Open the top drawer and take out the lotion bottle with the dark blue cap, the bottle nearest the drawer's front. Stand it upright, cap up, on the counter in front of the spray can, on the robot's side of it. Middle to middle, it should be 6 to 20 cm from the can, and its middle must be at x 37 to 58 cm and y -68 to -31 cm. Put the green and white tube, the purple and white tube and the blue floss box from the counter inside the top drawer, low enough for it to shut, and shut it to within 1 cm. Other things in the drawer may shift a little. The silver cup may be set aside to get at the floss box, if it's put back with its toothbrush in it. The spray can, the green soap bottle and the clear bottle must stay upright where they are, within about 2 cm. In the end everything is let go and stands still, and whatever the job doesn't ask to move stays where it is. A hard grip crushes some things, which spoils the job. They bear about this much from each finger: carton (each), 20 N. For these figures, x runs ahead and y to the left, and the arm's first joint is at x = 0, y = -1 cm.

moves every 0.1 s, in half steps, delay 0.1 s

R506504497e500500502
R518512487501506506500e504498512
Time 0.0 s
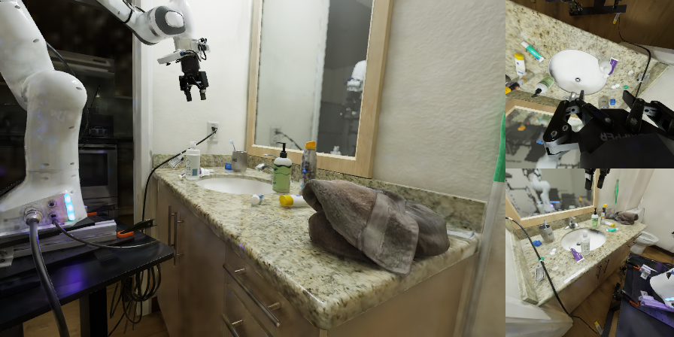C507 R436469508516597516424502565088e352398401

R543526472500512512500e509496523
R570544452501520520500e517492538
R593562431504528528500e527490551
R615574410507534533500e541490561
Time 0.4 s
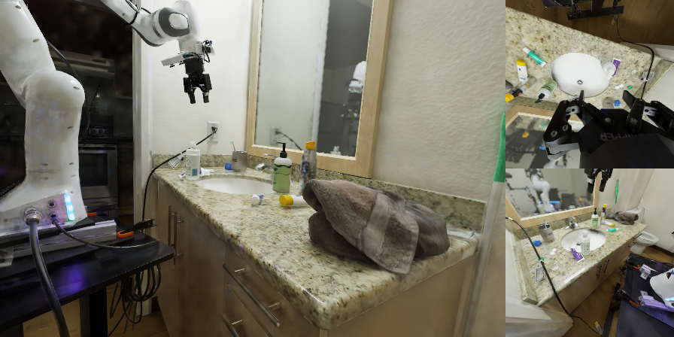C507 R441473503512598515429498570088e353398404

R630584389511540537500e556490567
R642592369516546540500e572492567
R649596348522552539500e591496562
R652600328528558539500e608502552
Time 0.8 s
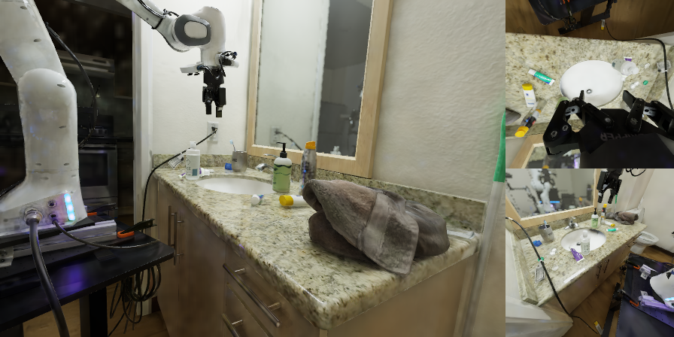C507 R459486485498598519448483584088e360396411

R651602304533564536500e622508536
R641606281539568531500e631516516
R600572343529548520500e600514506
R587574328532550516500e602520490
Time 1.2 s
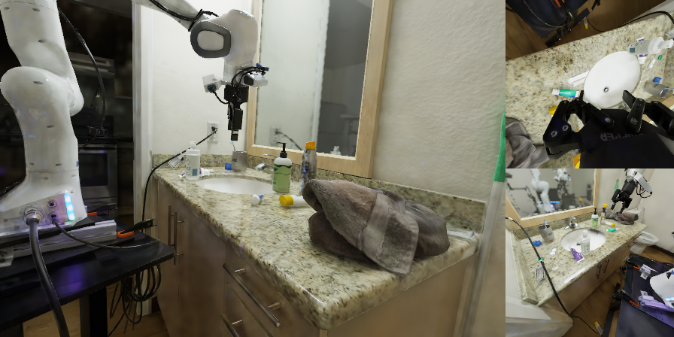C507 R479502453491593536483463591088e374397416

R577574312534558513500e601526472
R570586262540570511500e606534447
R553566311531552506500e584528452
R536572295533554502500e582536434
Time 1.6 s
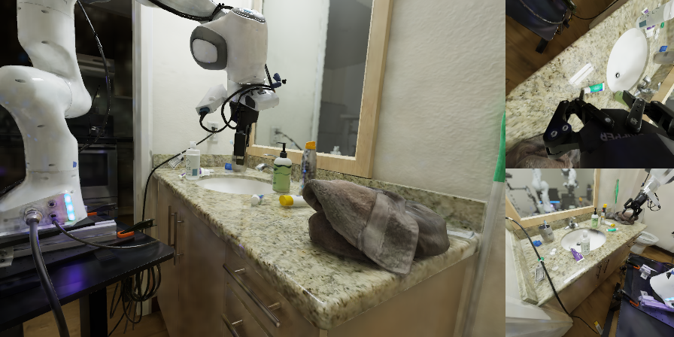C507 R488515423499586552514449585088e386400412

R526574291532558498500e574540421
R510582262533568493500e568548404
R487590241531570490500e559554389
R467590244529570488500e544556383
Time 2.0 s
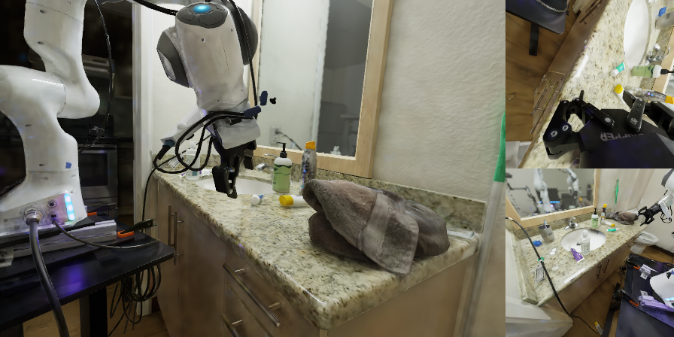C507 R489527389518578560539438568088e396405401

R454582268524564487500e531556387
R450570301518556485500e518552399
R456556339514546486500e509544416
R465540380511534488500e503536435
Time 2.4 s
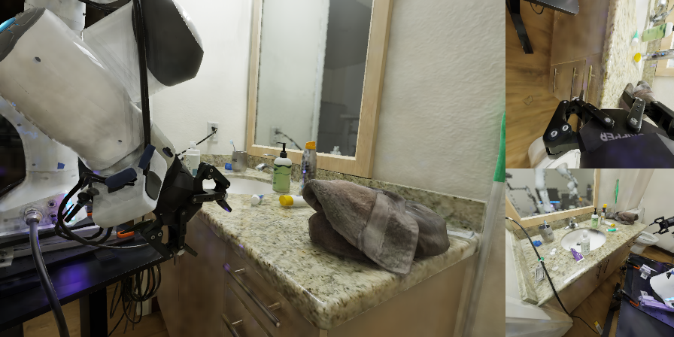C507 R480541353543570557555430545088e400412385

R483522422507522491500e502526457
R500506458505512493500e503516477
R511496480503506494500
R515490492501502494500
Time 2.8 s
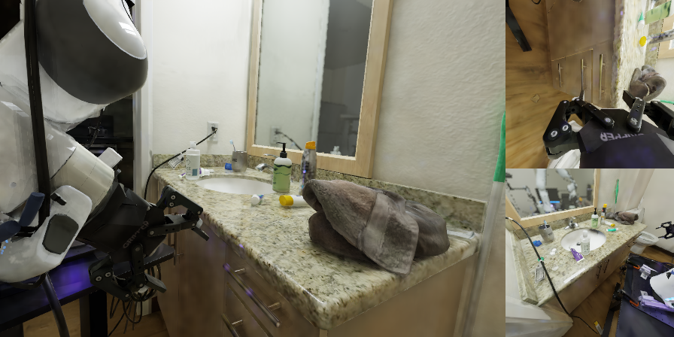C507 R474546341551567553559427535088e400415378

R513490494
R512492496
R512492496
R508494497
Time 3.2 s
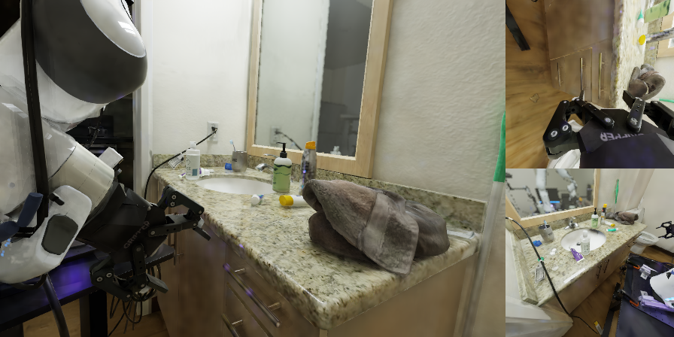C507 R475546341552567553558427535088e400416378

R506496497
hold
hold
hold
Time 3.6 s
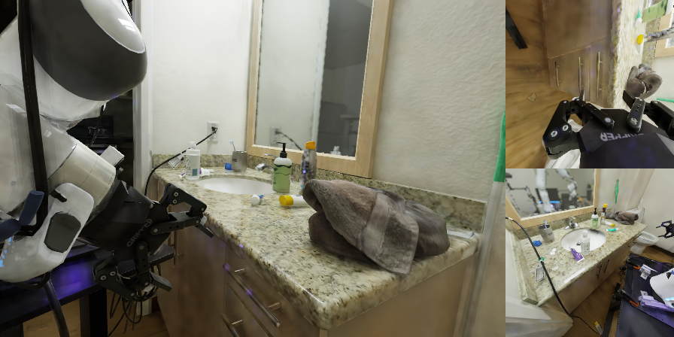C507 R476545341553566553557425535088e400416378

hold
hold
hold
hold
R506514503505498493460
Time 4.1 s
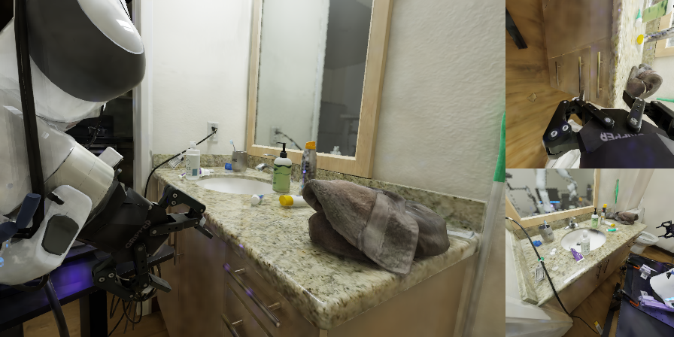C507 R476545340553566553557425534088e400416378

R513528504512496486460
R523554505521494475460
R531576502526492468468
R536592497531492461478
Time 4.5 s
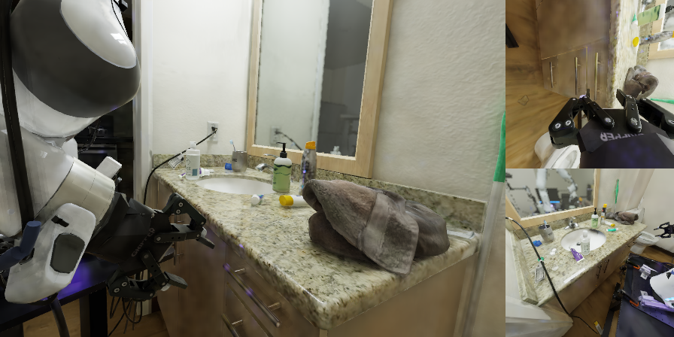C507 R478548342557558558551420531059e402421374

R542600496532492457488
R548600499534490457500
R555596503534490455500
R546568498524494466500
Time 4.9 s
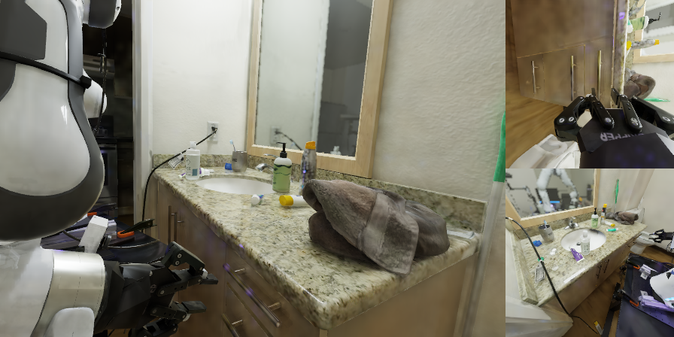C507 R482561344563537569533407520042e407438361

R556548514517496475500
R565530529512498482500
R559510530509498489500
R560502540505498493500
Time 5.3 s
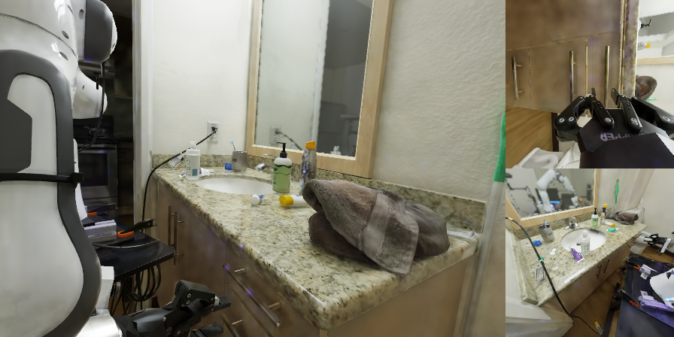C507 R489570347565522573520403512042e410454354

R557502547
R558506553
R558512557
R547514546
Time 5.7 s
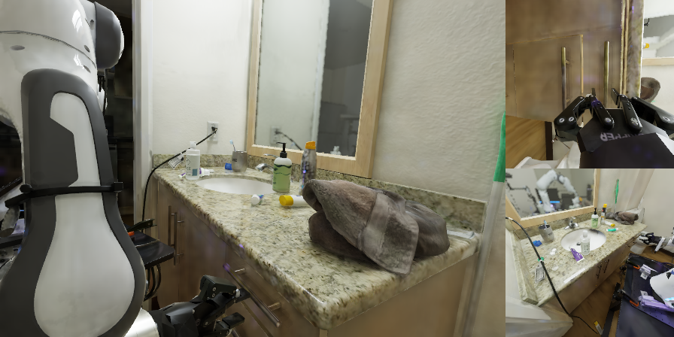C507 R496570354565518574517402510042e413457355

R537514535
R521506519
R513500506
R508496499
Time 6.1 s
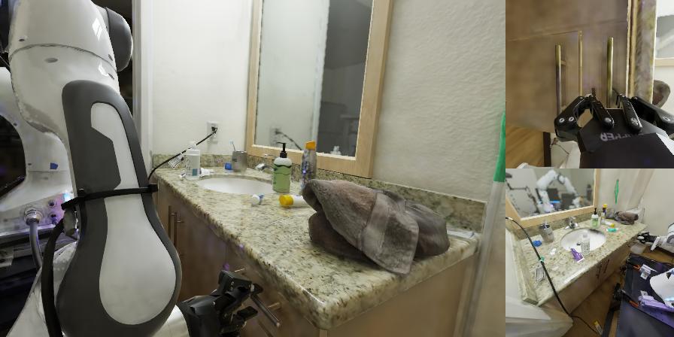C507 R501572360564519575517402510042e415458357

R506494499
R506494499498504502460
R506494499498504502460
R506494499498504502460
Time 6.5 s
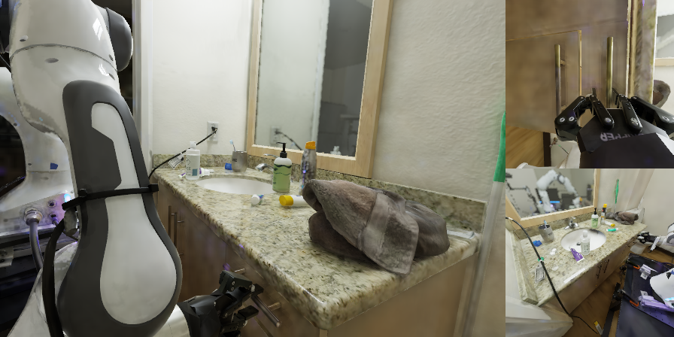C507 R502571360564518574517402509034e415458357

R504498499497504505471
R502508500497504506481
R500512500497504506487
R500512500497504506487
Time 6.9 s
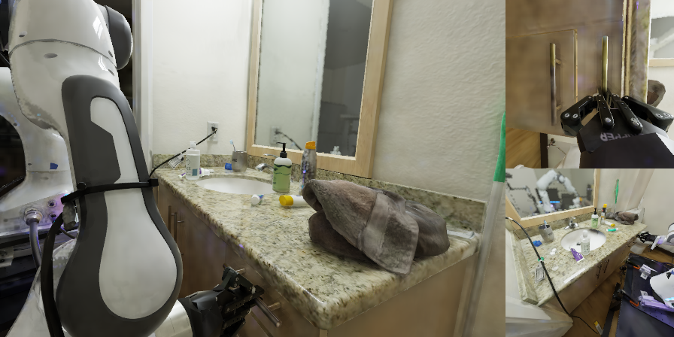C507 R502569360564517575515402509013e415457357

R500512500497504506487
R487512492495504507490
R473512483495504509490
R447512467493504511490
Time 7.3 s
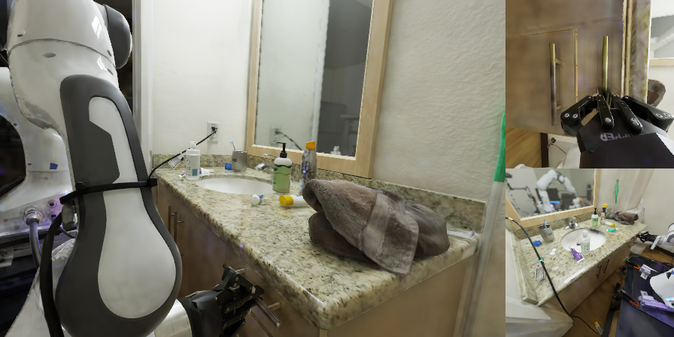C507 R502569360565517575515402509013e415457357

R423512452490504516490
R425512454490502516490
R409512444485500522490
R403514439482500529490
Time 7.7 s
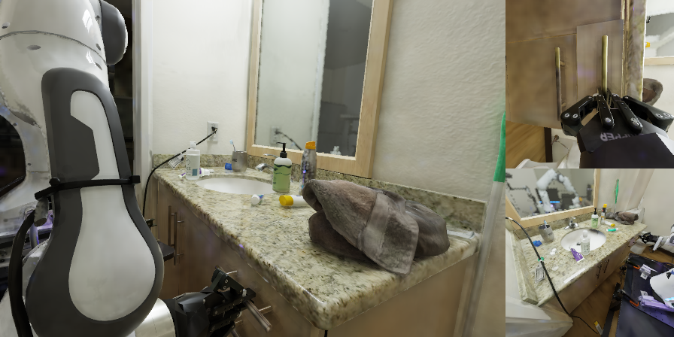C507 R497569357565519573518402509013e413454356

R405514442480500531490
R400514437477500538490
R396514436473500542490
R405512442475500542490
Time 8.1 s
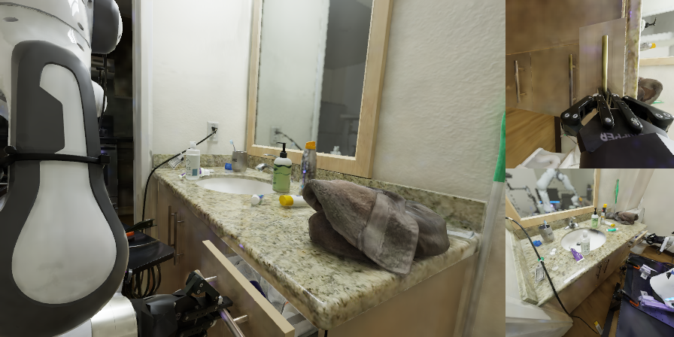C507 R487570350563530572527405515013e410449356

R403512441472500544490
R401512439472500546490
R409510444473500542490
R405510442474500544490
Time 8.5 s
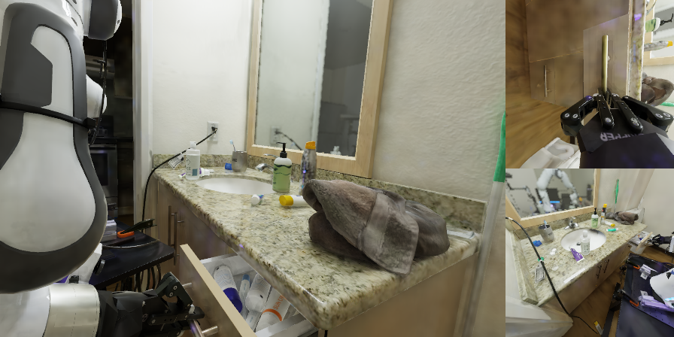C507 R476570343557546568541412525013e409441359

R401508439474500544490
R408508444475500542490
R403508441473500542490
R399508439474502544490
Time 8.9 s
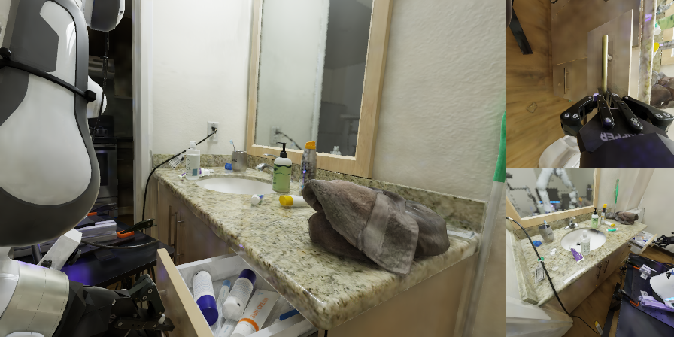C507 R465571336548561563554423533013e408435363

R408506444475502540490
R403506441473502542490
R399506439474500544490
R408504444475500540490
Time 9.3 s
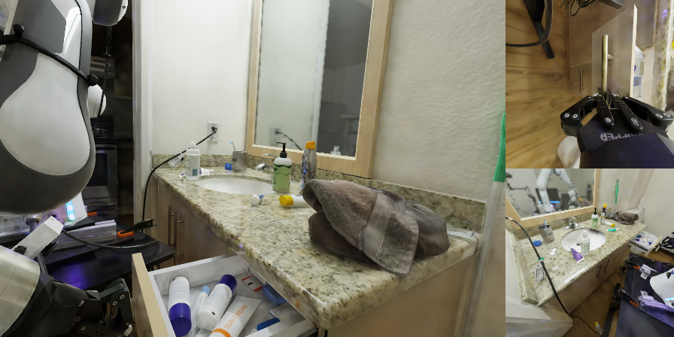C507 R455571330538574556566436540013e408431367

R412504446480500533490
R414504449485502524490
R425502456489502520490
R432502459492502515490
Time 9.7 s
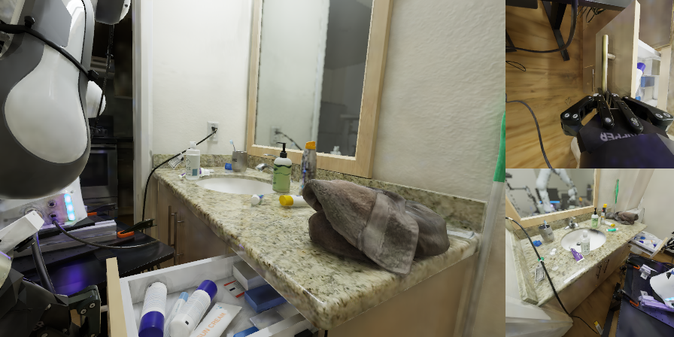C507 R446571324529581551572447544013e408429369

R448502471494500513490
R461502479495500511490
R472502484495500509490
R474502487495500509490
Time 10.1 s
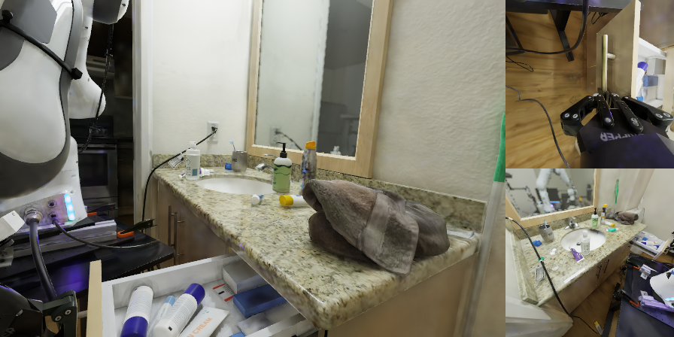C507 R441572321527583549574450545013e408429369

R476502487495500509515
R476502489495500509514
R478502489495500509515
R484498498499498506506
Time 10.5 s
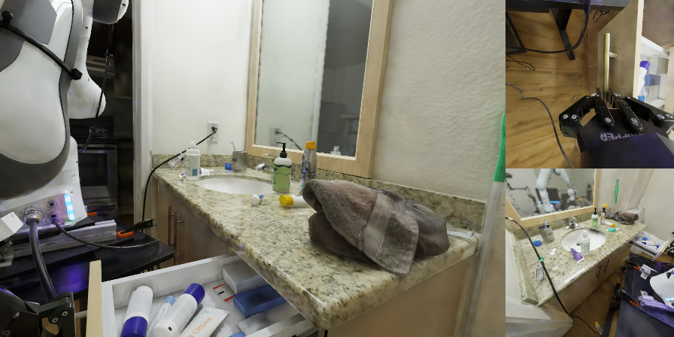C507 R440572319526584547574451546024e408429369

R483476492496498513500
R477458483491500521500
R467418478483500535500
R461382479475500542500
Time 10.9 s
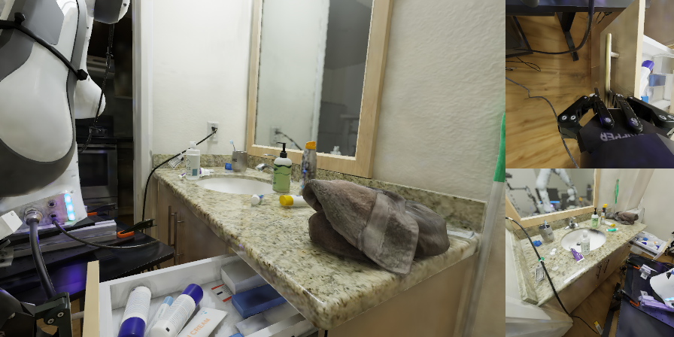C507 R438571318521587545577457547028e408428371

R478366501471488536500
R498366527471476526500
R523388553475464511500
R535412566478458503500
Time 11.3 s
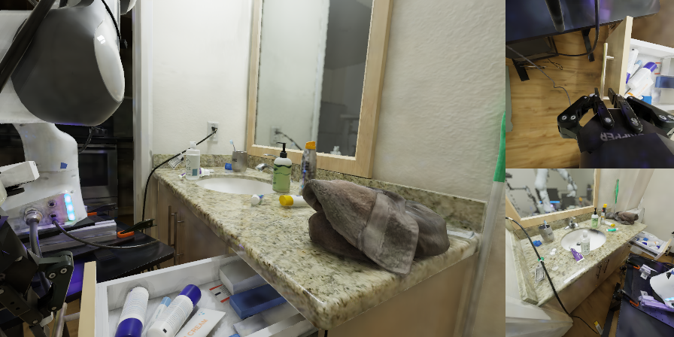C507 R437555314502595532578479559028e407419381

R540432567481454497517
R539442565483452494517
R539446563485450492514
R543446561484446490505
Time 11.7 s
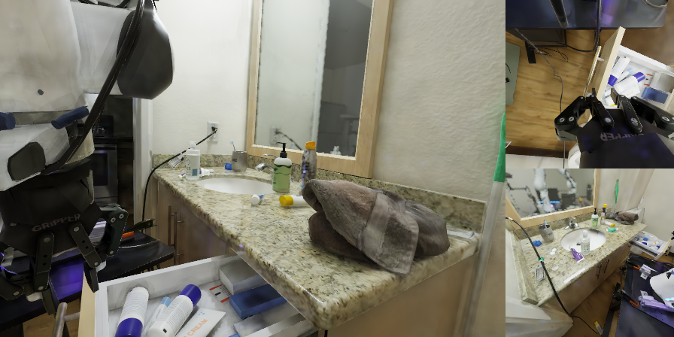C507 R445546321496598521563486577042e402411391

R545446560484444490500
R547446562486444490500
R531458550491460491500
R527462547493462491500
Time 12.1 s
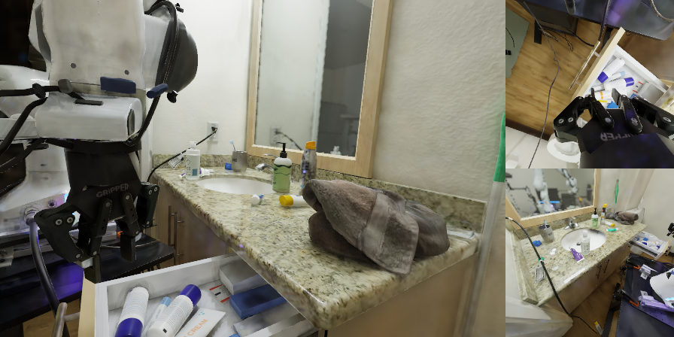C507 R453541328495599511541492591045e397406397

R522466539493464493500
R521466537491464493500
R515472532495474495500
R512474531495476497500
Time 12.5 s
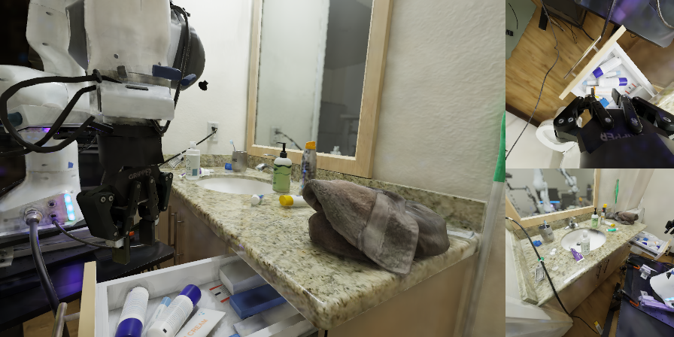C507 R458537332497600506526495597045e394404399

R510476527495478497500
R509476525495478497500
R509478525497480496500
R507478523497482496500
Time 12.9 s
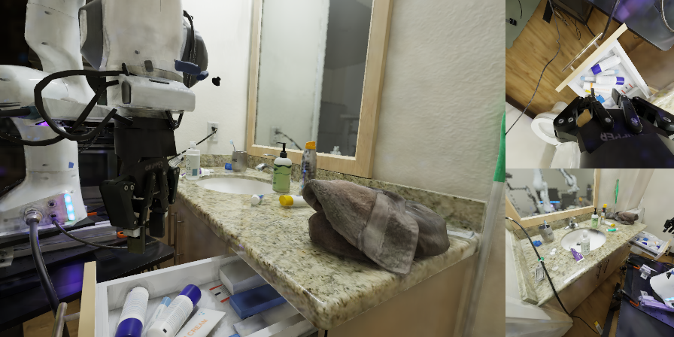C507 R461535334498600503517498599045e392403401

R505478522498482498500
R505478522498482498500
R503480522498484498500
R500484518500488498500
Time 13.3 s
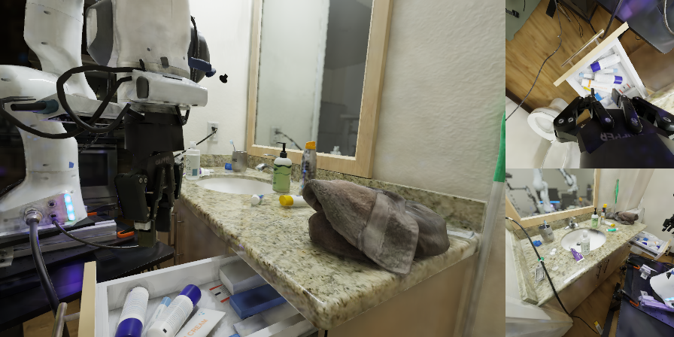C507 R463534335499600501510499599045e391403401

R496486515500492498500
R491488511
R491488511
R491488511
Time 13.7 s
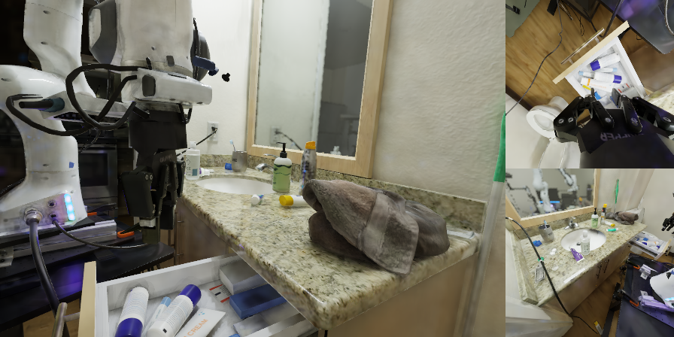C507 R463533336500600500508500600045e390402402

R493490511
R495492509
R497496505
hold
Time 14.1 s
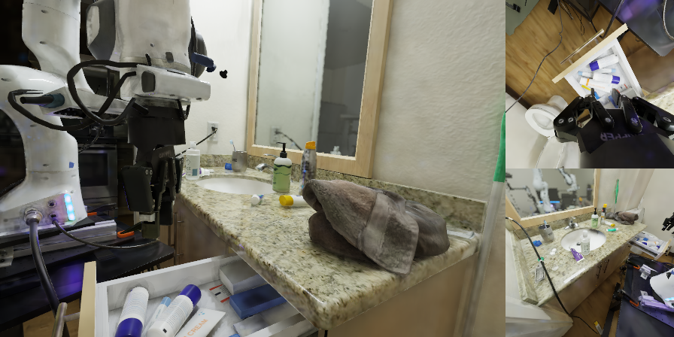C507 R463532337500600500506500600045e388401402

hold
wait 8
R500502498500498502500e506502499
R500504500501492504500e508502499
R500508500501484504500e510504499
